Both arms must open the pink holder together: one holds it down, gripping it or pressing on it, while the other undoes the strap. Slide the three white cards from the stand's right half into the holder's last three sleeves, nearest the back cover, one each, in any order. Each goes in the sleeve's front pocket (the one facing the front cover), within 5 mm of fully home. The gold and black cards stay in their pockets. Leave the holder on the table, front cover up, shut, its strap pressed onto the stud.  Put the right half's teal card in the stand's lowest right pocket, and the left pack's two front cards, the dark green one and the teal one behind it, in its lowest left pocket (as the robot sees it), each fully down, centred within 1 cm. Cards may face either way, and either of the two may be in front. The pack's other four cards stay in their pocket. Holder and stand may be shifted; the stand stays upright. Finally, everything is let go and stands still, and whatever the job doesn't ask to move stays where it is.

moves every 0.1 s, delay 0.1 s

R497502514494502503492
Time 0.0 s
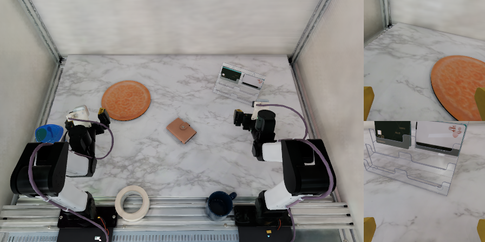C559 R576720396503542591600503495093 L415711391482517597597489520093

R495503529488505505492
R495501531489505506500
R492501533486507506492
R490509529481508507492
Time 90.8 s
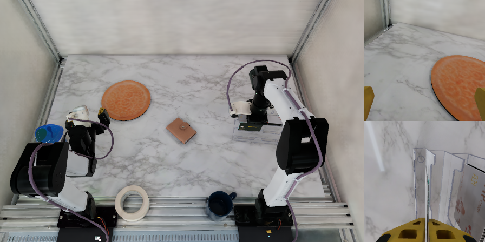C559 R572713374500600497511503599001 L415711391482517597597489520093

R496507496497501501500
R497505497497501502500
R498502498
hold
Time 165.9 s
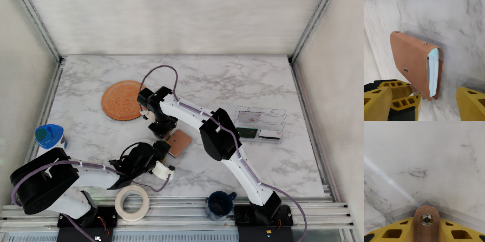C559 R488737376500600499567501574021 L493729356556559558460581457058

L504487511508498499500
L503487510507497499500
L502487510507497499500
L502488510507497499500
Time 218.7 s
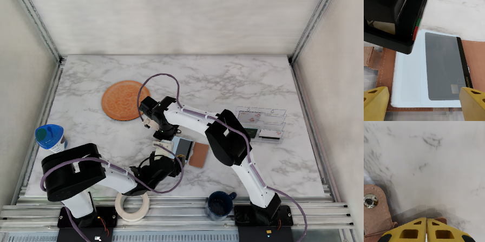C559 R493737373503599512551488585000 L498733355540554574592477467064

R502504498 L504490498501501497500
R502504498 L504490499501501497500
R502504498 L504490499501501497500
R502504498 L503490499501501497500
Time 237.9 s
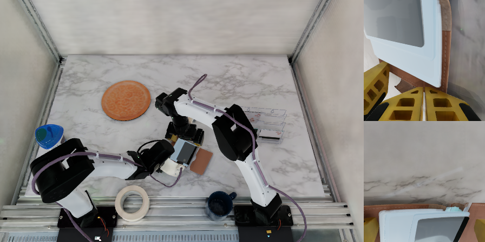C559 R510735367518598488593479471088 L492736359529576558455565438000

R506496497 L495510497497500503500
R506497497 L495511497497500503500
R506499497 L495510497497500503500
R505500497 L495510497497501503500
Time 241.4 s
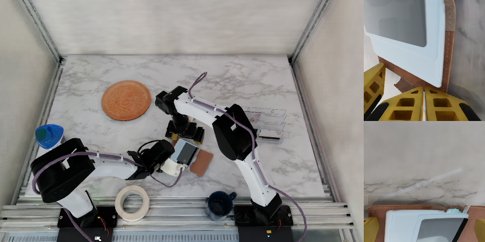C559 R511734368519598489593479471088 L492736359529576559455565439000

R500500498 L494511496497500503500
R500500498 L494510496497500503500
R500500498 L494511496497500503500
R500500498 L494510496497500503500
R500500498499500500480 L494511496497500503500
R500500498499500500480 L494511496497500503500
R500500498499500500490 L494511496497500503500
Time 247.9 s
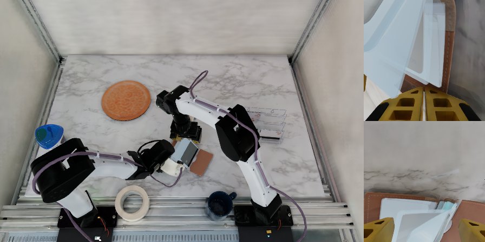C559 R512731367519598489595479476058 L492736359529576559455565439000

R497500503 L494510496497500503500
R497500503 L494511496497500503500
R498500504 L494511496497501503500
R498500504 L494510496497500503500
R498500503 L494510496497500503500
R497500503 L494510496497501503500
R497500503 L494511496497501503500
R498500503 L494511496497500503500
R497500503 L494510496497500503500
R497500502 L494511496497500503500
R497500502 L494510496497501503500
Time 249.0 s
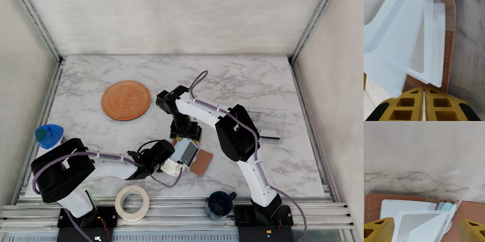C559 R512731367519598489595479476058 L492736359529576559455565439000

R498500501 L494511496497501503500
R498500501 L494510496497501503500
R498500501 L494510496497500503500
L494510496497500503500
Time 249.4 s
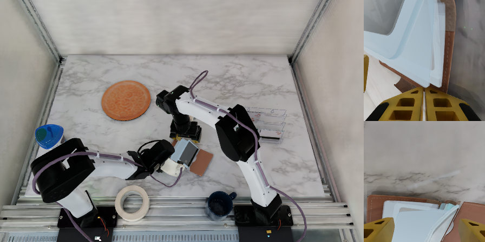C559 R511731368518598490595480476058 L492736359529576559455565439000

L494511496497500503500
L494510496497500503500
R502500499499500500521 L494510496497500503500
R506500498499500499521 L494511496497500503500
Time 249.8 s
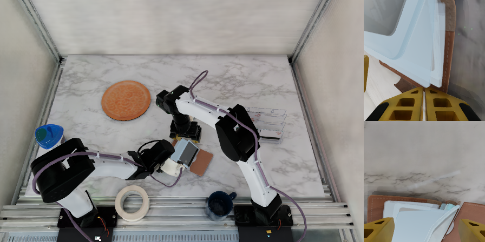C559 R511731368518598490595480476063 L492736359529576559455565439000

R508501497498500499520 L494511496497501503500
R510502496498499498509 L494511496497500503500
R510503496498499498505 L494511496497500503500
R509503497 L494511496497500503500
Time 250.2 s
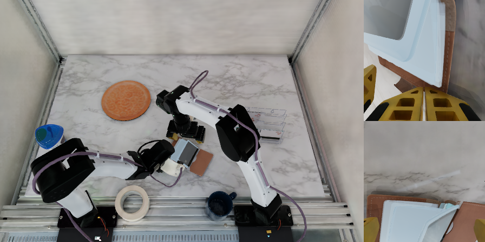C559 R512731368518598490595480475087 L492736359529576559455565439000

R511502496498499498500 L494510496497500503500
R514501495497499498500 L494511496497501503500
R516499493497499498500 L494510496497500503500
R516497494 L494511496497500503500
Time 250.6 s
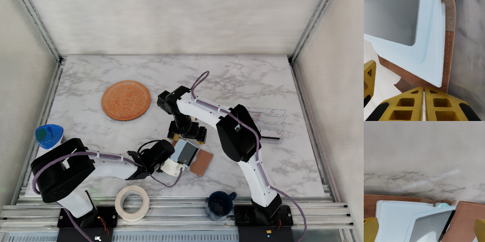C559 R513731367519598489594479475088 L492736359529576559455565439000

R515493493499499499500 L494510496497501503500
R515489493500498500500 L494510496497501503500
R518487491 L494510496497500503500
R521486490 L494511496497500503500
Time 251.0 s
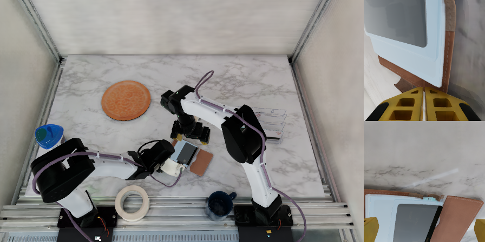C559 R516728365518598489594479474088 L492736359529576559455565439000

R528489487 L494511496497500503500
R534492484497498498500 L494510496497501503500
R528497488497497497500 L494510496497500503500
R525500490497497497500 L494510496497500503500
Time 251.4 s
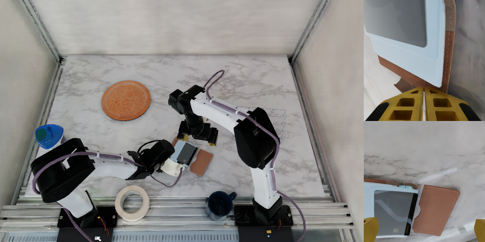C559 R523723362517598490594480473088 L492736359529576559455565439000

R523504489496496496500 L494511496497500503500
R525506487495497496500 L494511496497500503500
R522504490496497496500 L494511496497501503500
R519504492496497497500 L494511496497501503500
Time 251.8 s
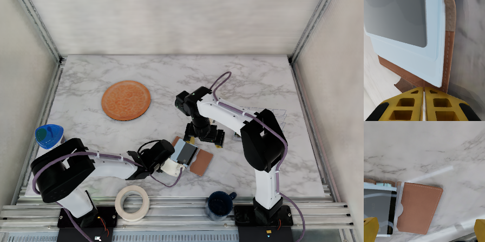C559 R528723359519597488594478474088 L492736359529576559455565439000

R517505492496497497500 L494510496497501503500
R516506492495497496500 L494510496497500503500
R516506492496497496500 L494510496497500503500
R515506492496497496500 L494511496497500503500
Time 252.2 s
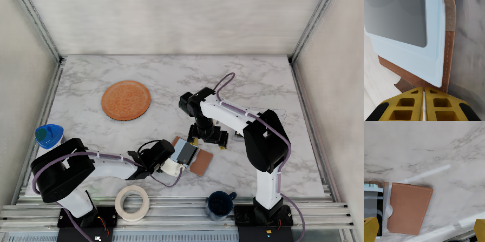C559 R531723358521597486594476474088 L492736359529576559455565439000

R517507491495497496500 L494511496497501503500
R515505493496497497500 L494510496497500503500
R512504494496497498500 L494510496497500503500
R509503495497497498500 L494510496497500503500
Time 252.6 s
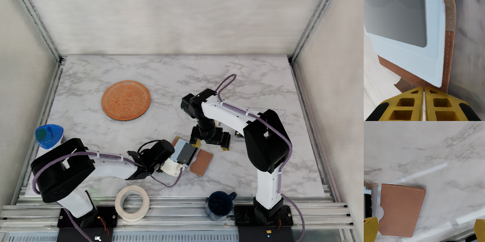C559 R534724356522596484593474475088 L492736359529576559455565439000

R508503496497497498500 L494510496497501503500
R508503496497497498500 L494511496497501503500
R508503496497497498500 L494511496497500503500
R507503496498498498500 L494510496496500503500
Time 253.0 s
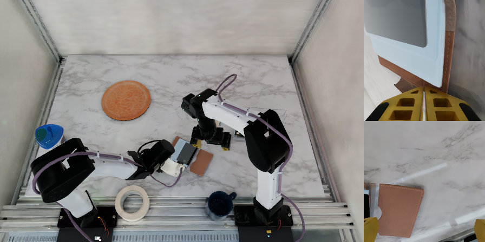C559 R534724356523596484593474476088 L492736359529576559455565439000

R505502497 L494510496497500503500
R503500498 L494511496497501503500
L494511496497500503500
L494510496497500503500
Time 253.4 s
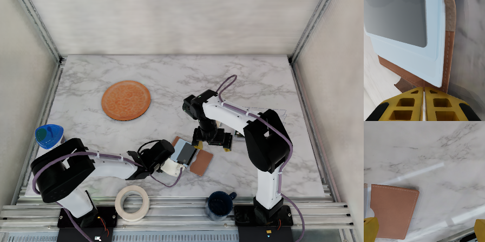C559 R536725355524596483593472478088 L492736359529576559455565439000

L494511496497500503500
L494511496497501503500
L494511496497500503500
L494510496497501503500
R487500505501500501500 L494510496497500503500
R473499513503500503500 L494511496497501503500
R469499515504500503500 L494511496497500503500
R461504517504501503500 L494510496497500503500
R459511514502501502500 L494510496497501503500
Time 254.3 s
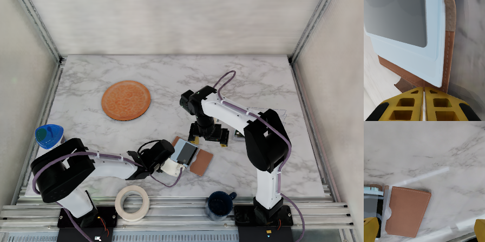C559 R531722360520597488595477477088 L492736359529576559455565439000

R463513512 L494510496497501503500
R464514512501502502500 L494511496497500503500
R467513510501502502500 L494511496496500503500
R468514509500502502500 L494510496497500503500
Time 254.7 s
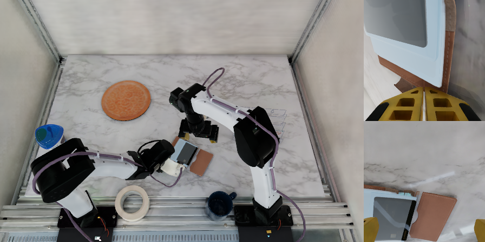C559 R522724365519598492595480477088 L492736359529576559455565439000

R470514507500502502500 L494510496497501503500
R477513503 L494510496497501503500
R482516500497502500500 L494511496497501503500
R484518499496502500500 L494510496497500503500
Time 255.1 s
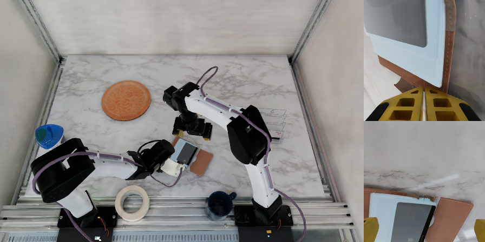C559 R517725368517598494595482476088 L492736359529576559455565439000

R485521499496502499500 L494511496496500503500
R486521497495502499500 L494511496496500503500
R487518497496502499500 L494511496497501503500
R487517497496501500500 L494511496497501503500
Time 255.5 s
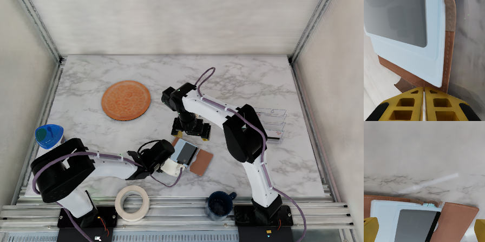C559 R516728369519598492595480476088 L492736359529576559455565439000

R487517496496501499500 L494511496497501503500
R487518496496501499500 L494511496496500503500
R488516495496501500500 L494511496496500503500
R489514494496501500500 L494511496496500503500
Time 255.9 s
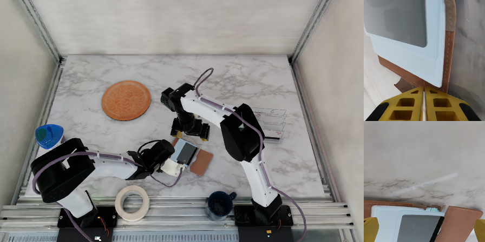C559 R516730369520598491595479476088 L492736359529576559455565439000

R489512495497501500500 L494510496497501503500
R489512495497501500500 L494510496497501503500
R489512495497501500500 L494511496497501503500
R489512495497501500500 L494511496496500503500
R490510495497501500500 L494510496496500503500
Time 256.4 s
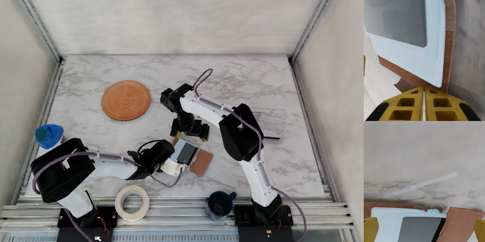C559 R515731369520598491595478477088 L492736359529576559455565439000

R493506496 L494510496497500503500
R496502498 L494511496497501503500
R499501499 L494511496497500503500
L494511496497501503500
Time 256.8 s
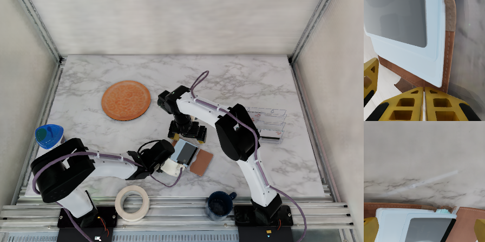C559 R513733368520597489595478476088 L492736359529576559455565439000

L494510496497500503500
L494511496497501503500
L494511496497501503500
R501502499 L494511496497500503500
R501503499 L494511496496500503500
R501503499499500499486 L494510496497500503500
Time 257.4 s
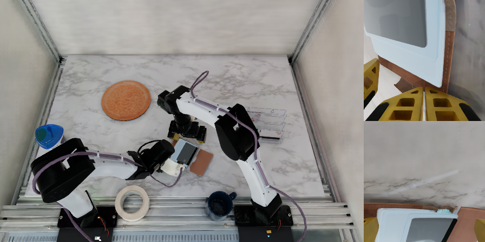C559 R513733368520597489595478476088 L492736359529576559455565439000

R501503499499500499486 L494511496497501503500
R502503499499500499492 L494511496497501503500
R504502499 L494511496496500503500
R504502499 L494511496496500503500
